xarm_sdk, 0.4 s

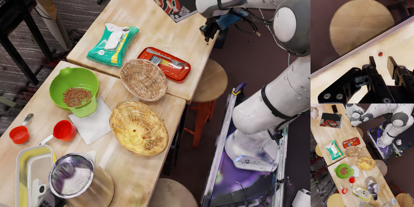R 259 -390 40, 0 -1 -100, 57 82 -1, 26. Camera 215 482 848, 17 -49 -86, -95 -33 -1
arm.set_servo_cartesian([259.3, -390.4, 40.2, -179.6, 0.6, 144.9])
arm.set_gripper_position(250)

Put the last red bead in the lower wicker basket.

arm.set_servo_cartesian([259.7, -384.8, 10.0, -179.8, 0.5, 144.4])
arm.set_gripper_position(244)
